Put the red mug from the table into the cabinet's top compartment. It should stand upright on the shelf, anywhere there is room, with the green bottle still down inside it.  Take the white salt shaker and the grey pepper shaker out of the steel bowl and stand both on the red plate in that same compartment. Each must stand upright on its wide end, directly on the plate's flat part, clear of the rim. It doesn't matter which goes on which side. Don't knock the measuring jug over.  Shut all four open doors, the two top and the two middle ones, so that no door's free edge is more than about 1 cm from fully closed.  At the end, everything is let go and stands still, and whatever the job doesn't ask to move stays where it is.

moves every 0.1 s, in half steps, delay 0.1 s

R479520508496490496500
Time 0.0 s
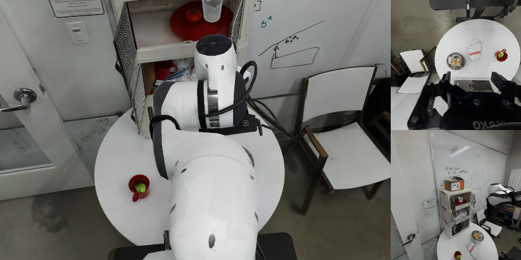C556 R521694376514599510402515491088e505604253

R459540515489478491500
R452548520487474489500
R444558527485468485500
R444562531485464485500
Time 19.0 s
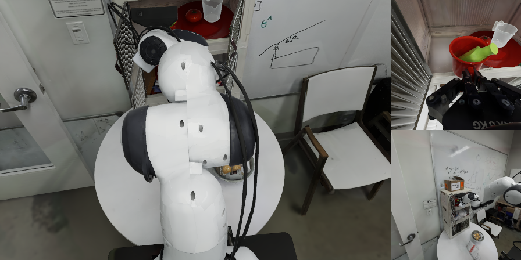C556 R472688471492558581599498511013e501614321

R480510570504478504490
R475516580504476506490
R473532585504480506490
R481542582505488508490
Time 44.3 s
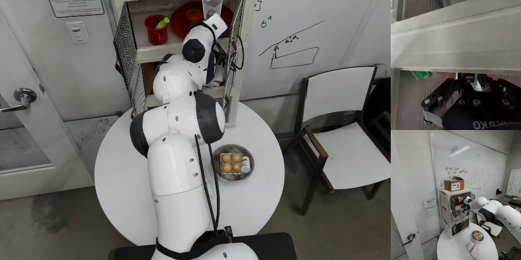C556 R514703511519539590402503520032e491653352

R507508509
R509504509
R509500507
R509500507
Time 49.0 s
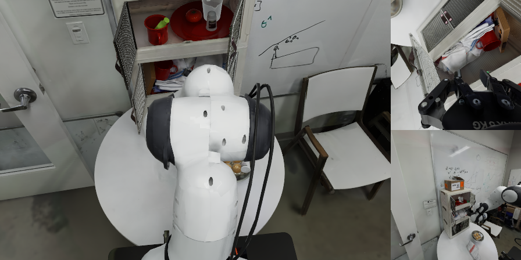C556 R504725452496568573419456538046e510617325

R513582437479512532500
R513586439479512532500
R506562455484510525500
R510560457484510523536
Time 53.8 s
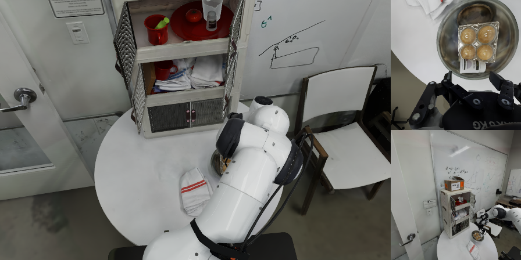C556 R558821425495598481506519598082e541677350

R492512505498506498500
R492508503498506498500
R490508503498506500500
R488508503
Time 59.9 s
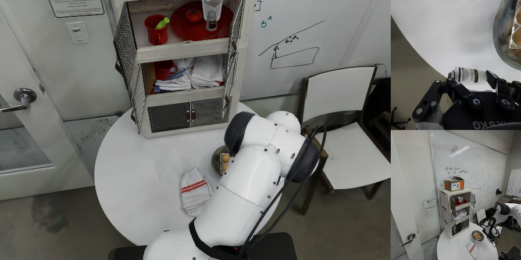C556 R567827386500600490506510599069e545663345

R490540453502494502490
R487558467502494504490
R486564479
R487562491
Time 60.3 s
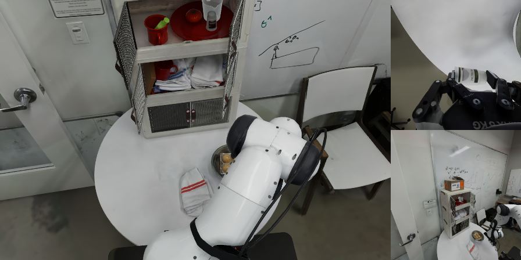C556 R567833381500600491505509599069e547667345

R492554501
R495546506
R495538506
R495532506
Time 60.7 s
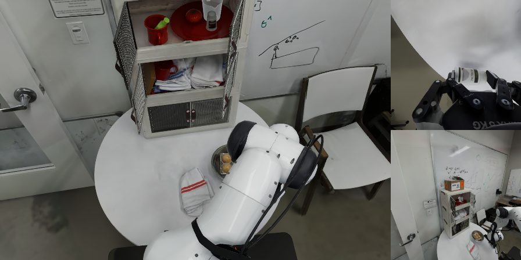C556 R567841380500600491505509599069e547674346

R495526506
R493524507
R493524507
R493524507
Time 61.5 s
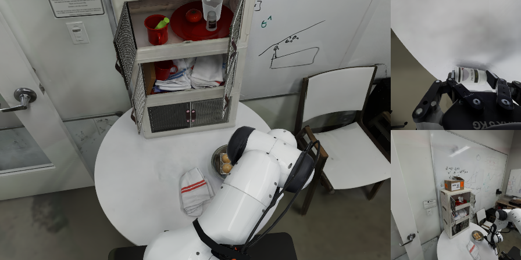C556 R567846380500600491504509600069e547679346

R490502505500500502520
R490502505500500502520
R490502503500500502512
R490500503
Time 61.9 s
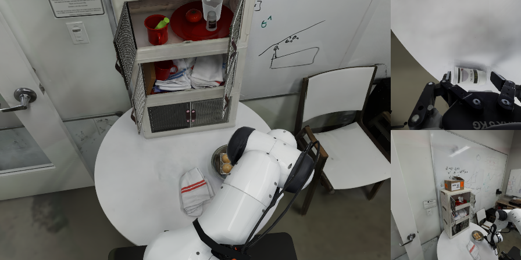C556 R567846380500600491504509600088e547680346

R492500503
R496500500
hold
hold
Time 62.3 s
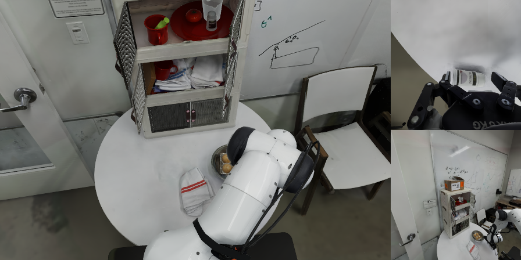C556 R566846381500600492503508600088e548680346

hold
hold
hold
hold
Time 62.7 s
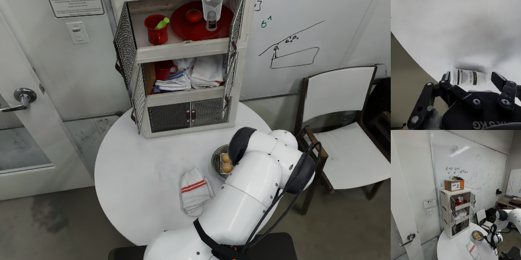C556 R566846380500600492504508600088e548680346

hold
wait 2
R500466498
R500434498498498500500
R502430498496484504500
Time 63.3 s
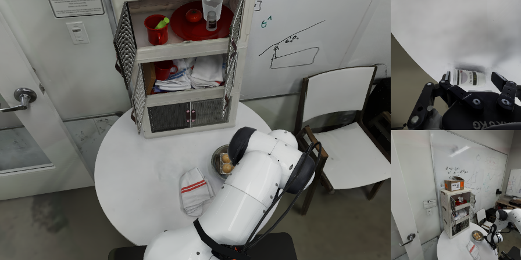C556 R566845381500600492504508600088e549678345

R499432492493470511500
R497446486489458515500
R498460482490450519500
R498472482490446519500
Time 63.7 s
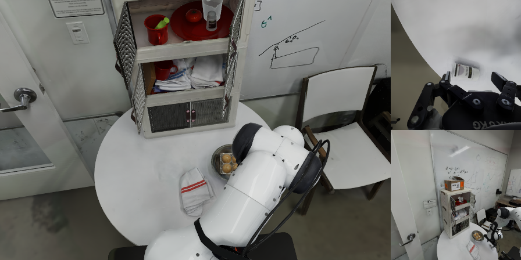C556 R567839381497599487488513598088e551673343

R499480488492446519500
R499484494492444519471
R500486498492444519471
R500488502490444519474
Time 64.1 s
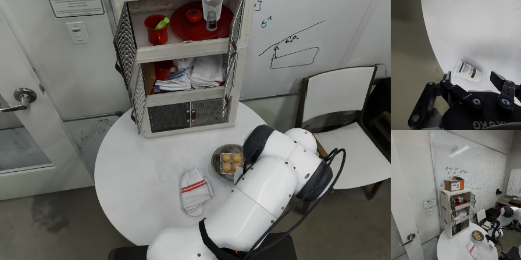C556 R567837379492598480462516591075e556672339

R500492502492444519484
R500496502492444521494
R498500502492444521500
R498504502492444521500
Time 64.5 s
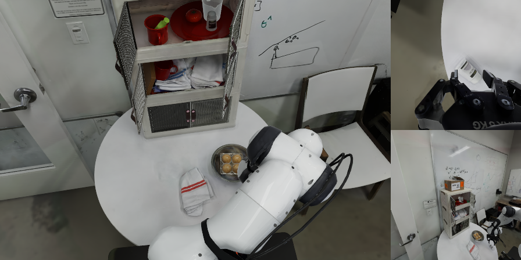C556 R568835379490595471436516575058e558673338

R498504502492444521500
R496506504492444521500
R496506504492444523500
R496504504492444523500
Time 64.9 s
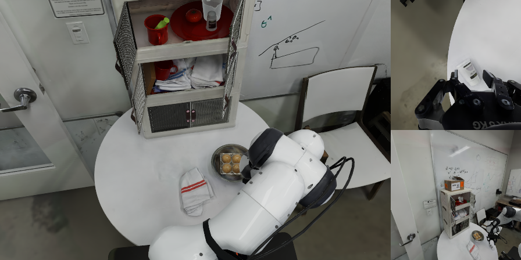C556 R569834379491593464419514557058e558675338

R496504504492444523500
R496504504492444523500
R497506506492444523500
R497506506490444523500
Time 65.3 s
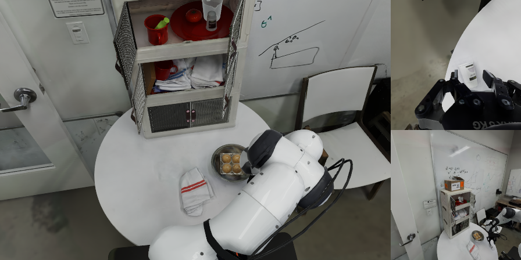C556 R570834378493590456405507530058e558678338

R495506506490444521500
R493506509493458517500
R491506509497474510500
R489506509499484508500
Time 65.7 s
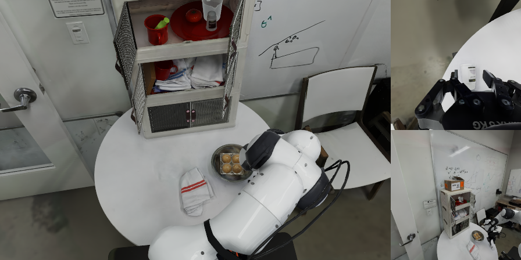C556 R570834378495588452401502514058e557680339

R491506507499488506500
R489504507500490504500
R489504507500492504500
R489504507500494504500
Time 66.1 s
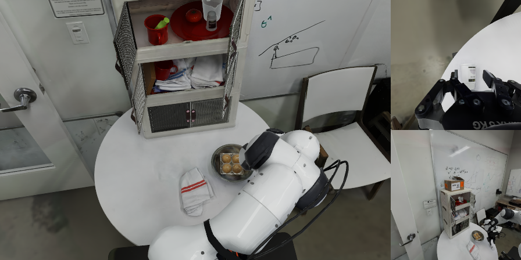C556 R570834379496588452401501510058e557681340

R492502505
R496502502
hold
hold
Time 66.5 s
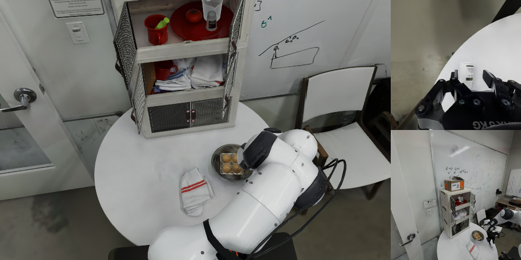C556 R569835379496588452400500508058e556682340

hold
hold
hold
hold
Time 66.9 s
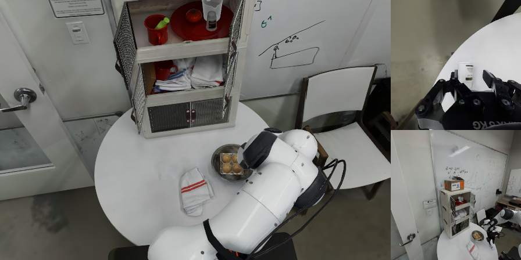C556 R569834379495588452400499509058e556682340

hold
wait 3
R500516498
R502530496
R502540496
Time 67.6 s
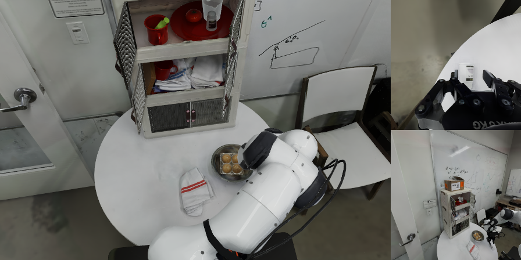C556 R569836378495587452400499510058e556683340

R502538500
R500536504
R501532506
R503530508
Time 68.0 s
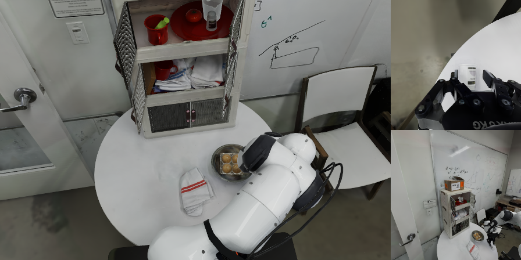C556 R569840377494587451400499510058e556687340

R503524508
R503524508
R501524506
R501526506
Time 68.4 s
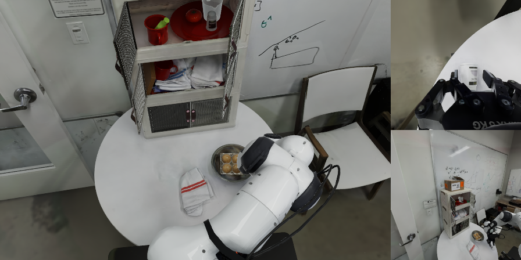C556 R569842377495587451400499510058e555689340

R501524506
R501518508
R501514508
R503510510504500498460
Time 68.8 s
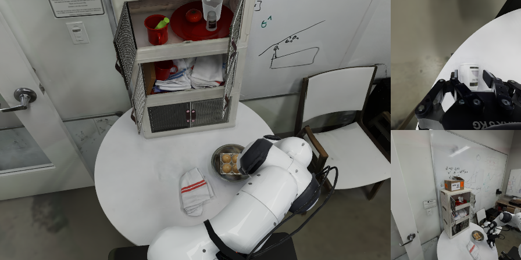C556 R569844377495587451400499510057e555691340

R503508508504500498460
R501508508502500498460
R501506506502500498460
R498506504502500500465
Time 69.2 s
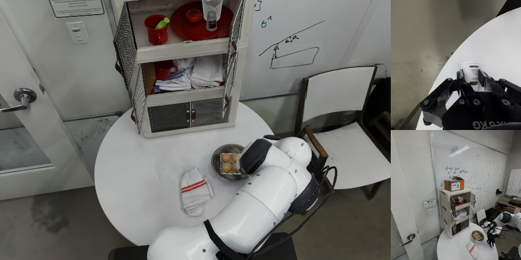C556 R569844378495587451400500509035e555691341

R498506504502500500466
R498506502502500500466
R498506502502500500466
R498506502
R498506502
R498506502
R500506502
R498506502
R498506502
R498506502
R498506502
R498506502
R498506502
R498506502
R498506502
R498506502
R498506502
R498506502
R498506502
R500506502
R498468502
R496428502504502500490
R485388515514502501490
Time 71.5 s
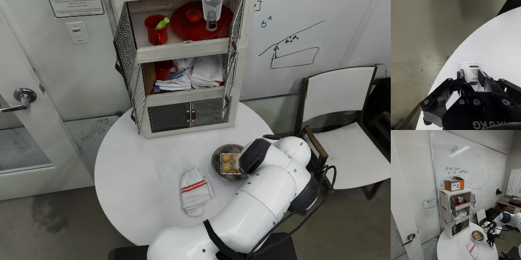C556 R569844379496588453400500509035e555688341

R472352520520502502490
R456328528529502506490
R458356508521502506490
R446356505525504508490
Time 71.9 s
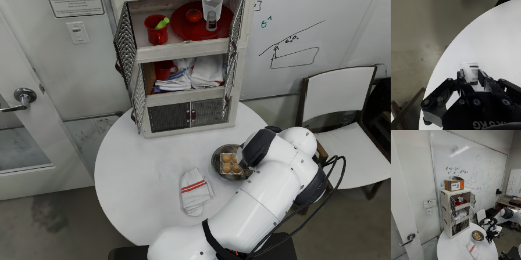C556 R567827390495595468400497508035e556673339

R439358511531504507490
R428350524537504509490
R422340527539504509490
R438372503525504506490
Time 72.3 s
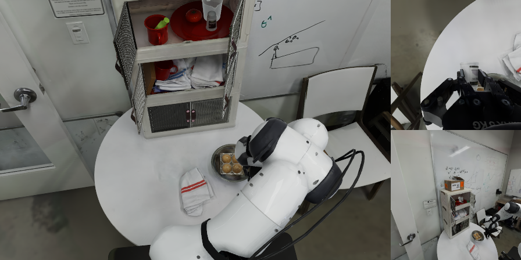C556 R559811401491599490401492508035e557658334

R438372501525502506490
R428372508529502506490
R415364519535502507490
R403358520535502509490
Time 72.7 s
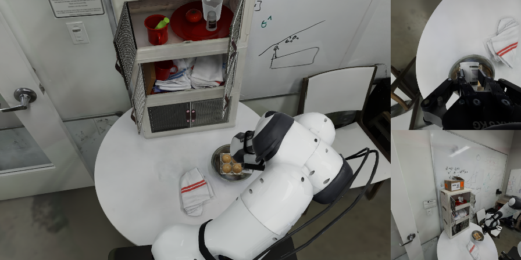C556 R552798409488599507401488506035e556648329

R397358517535502509490
R391362513533500507490
R386370510531500507490
R382378506529500508490
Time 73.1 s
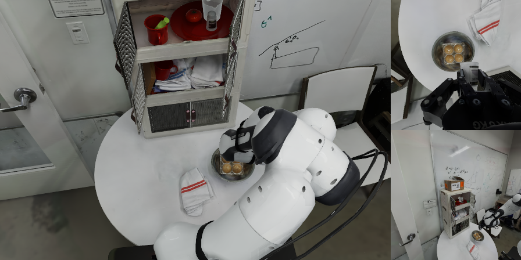C556 R538780420484594529402482503035e554639325

R380384504527500508490
R382386506525500506490
R386386508524500504490
R395382513524500500490
